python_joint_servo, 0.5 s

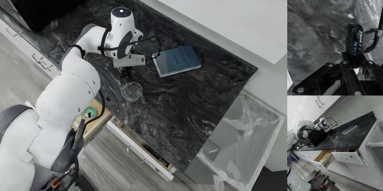R joints 3 57 24 -56 -21 111 -26, 755 227 60, 3 2 -100, -76 65 -1, 23. Camera 397 -214 843, 33 31 -89, 69 -73 0
arm.servo_j([0.060, 0.994, 0.420, -0.977, -0.358, 1.933, -0.459])
arm.gripper.move(0.023)

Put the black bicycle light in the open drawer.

arm.servo_j([0.055, 0.527, 0.430, -1.743, -0.276, 2.228, 0.195])
arm.gripper.move(0.000)
